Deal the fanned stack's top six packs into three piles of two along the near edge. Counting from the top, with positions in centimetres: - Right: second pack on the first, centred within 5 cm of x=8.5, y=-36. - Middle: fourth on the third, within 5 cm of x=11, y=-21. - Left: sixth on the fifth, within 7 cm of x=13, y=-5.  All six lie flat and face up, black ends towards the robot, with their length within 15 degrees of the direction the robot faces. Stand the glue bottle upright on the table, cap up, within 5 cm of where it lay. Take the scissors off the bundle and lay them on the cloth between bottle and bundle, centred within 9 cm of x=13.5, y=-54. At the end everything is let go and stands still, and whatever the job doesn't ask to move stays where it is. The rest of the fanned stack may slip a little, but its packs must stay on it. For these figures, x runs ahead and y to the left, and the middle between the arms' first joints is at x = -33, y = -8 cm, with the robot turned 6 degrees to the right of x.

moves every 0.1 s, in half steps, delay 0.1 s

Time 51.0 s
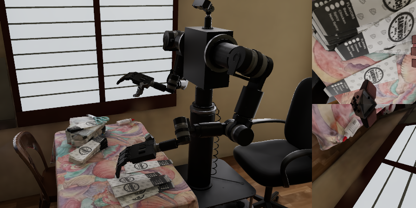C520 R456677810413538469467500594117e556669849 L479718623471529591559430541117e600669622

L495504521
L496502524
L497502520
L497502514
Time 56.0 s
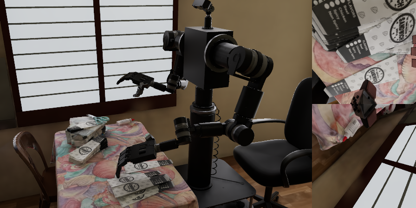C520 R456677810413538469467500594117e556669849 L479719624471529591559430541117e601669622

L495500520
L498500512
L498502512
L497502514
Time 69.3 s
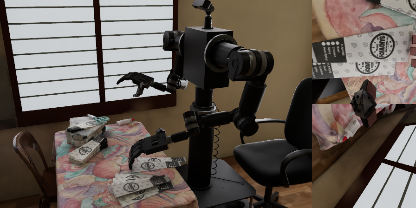C520 R456677810413538469467500594117e556669849 L494724655460531586556434550117e620664653

L525502513
L525502513
L525500513
L527500514
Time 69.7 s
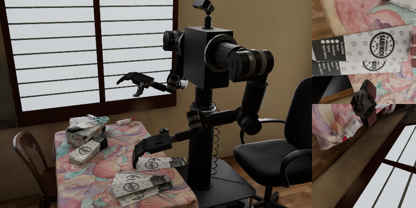C520 R456677810413538469467500594117e556669849 L498724657460531586556434550117e624663655

L520502509
L508490503
L498476499
L496472499
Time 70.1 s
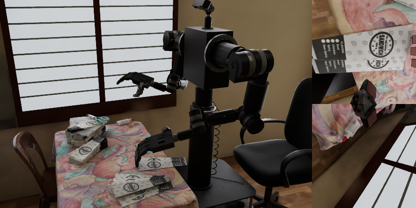C520 R456677810413538469467500594117e556669849 L501722659460531586556434549117e627662657

L496476499
L507480498
L518482498
L522484499
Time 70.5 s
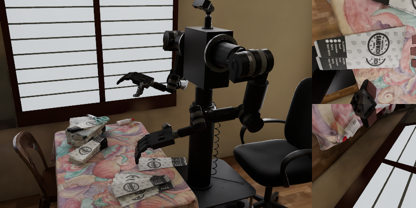C520 R456677810413538469467500594117e556669849 L503717658460531586556434549117e629660660

L522484499
L522484499
L517490500
L507496498
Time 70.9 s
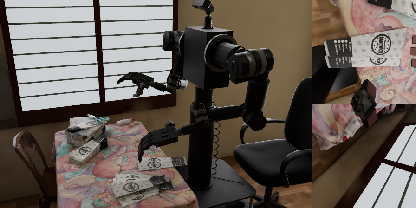C520 R456677810413538469467500594117e556669849 L507714658460531586556434550117e632659661

L502500501
hold
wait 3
L517506489496498501500e515496501
L562522462484500499500e557490488
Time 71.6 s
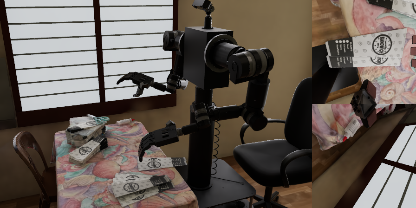C520 R456677810413538469467500594117e556669849 L508714657460532586556435551117e638658659

L622536436470504494500e609480468
L668532423460510493500e648460452
L694514428456516493500e671432441
L698492441458520492500e673406433
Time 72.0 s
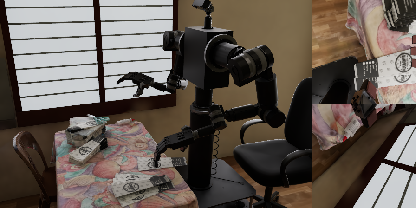C520 R456677810413538469467500594117e556669849 L541719641467557575558450564117e662649651

L684470462465524492500e656388429
L655456481471524492500e627384432
L616456496481520493500e590400442
L568470500489514496500e551436463
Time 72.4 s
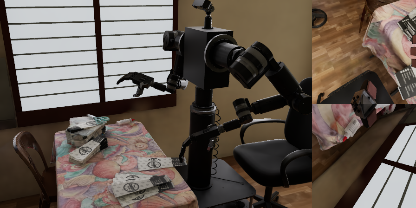C520 R456677810413538469467500594117e556669849 L573711636482574564567462563117e688630639

L525488502e517474487
L504498499
hold
hold
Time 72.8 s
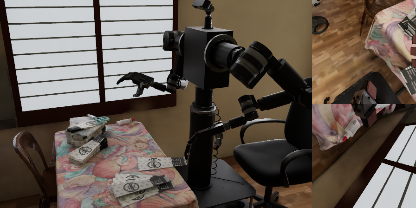C520 R456677810413538469467500594117e556669849 L576710636484575564568462563117e693624636

hold
L500512500
L500524500
L500528500
L500528500
L500528500
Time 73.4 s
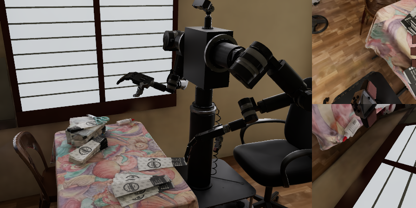C520 R456677810413538469467500594117e556669849 L576715636484575564568462563117e692627633

L500528500
L500526500
L498514499
L498516499
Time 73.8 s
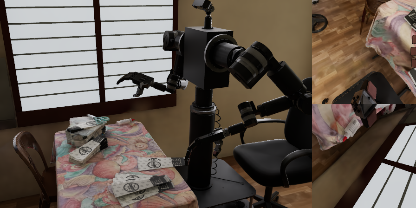C520 R456677810413538469467500594117e556669849 L576720636484575564568462563117e690629630

L500524500
L500524500
L498524499
L498526499
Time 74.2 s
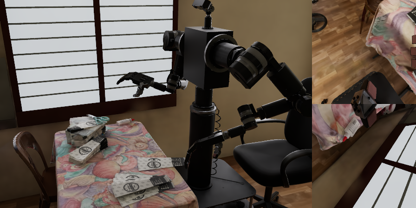C520 R456677810413538469467500594117e556669849 L576725636484575564568462563117e689632628

L500518500
L498510506
L499508510
L498504518
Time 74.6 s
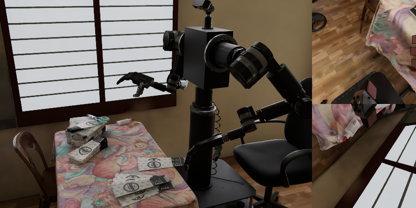C520 R456677810413538469467500594117e556669849 L576728637484575564568462563117e688634627

L495502526
L495502528
L497500528
L497500522
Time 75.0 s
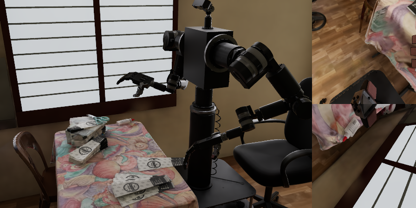C520 R456677810413538469467500594117e556669849 L575729643484575564568462563117e687634631

L497502522
L497502527
L497500528
L497500527
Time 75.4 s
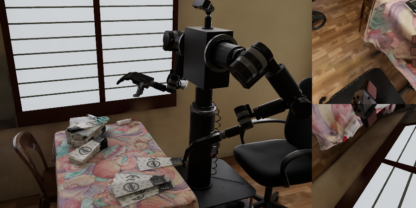C520 R456677810413538469467500594117e556669849 L574729648484575564568462563117e686634636

L497500520
L497500520
L497500527503498499500
L498500529504498499500
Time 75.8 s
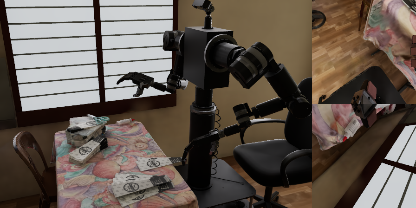C520 R456677810413538469467500594117e556669849 L574729652484575564568461563117e686634640

L498502529504498499500
L500502517
L499500516502498501500
L496500524503498499500
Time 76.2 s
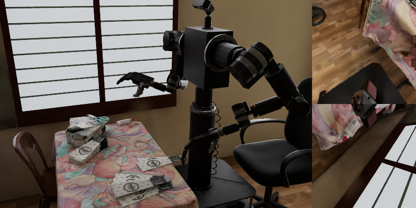C520 R456677810413538469467500594117e556669849 L573729657483573566567460563117e685634644

L495500528504498499500
L495500526504496499500
L498500518
L501488504
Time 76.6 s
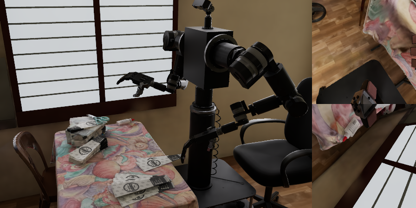C520 R456677810413538469467500594117e556669849 L573729662482572567565458563117e684633648

L501476496
L502476494
L501478496
L501474498
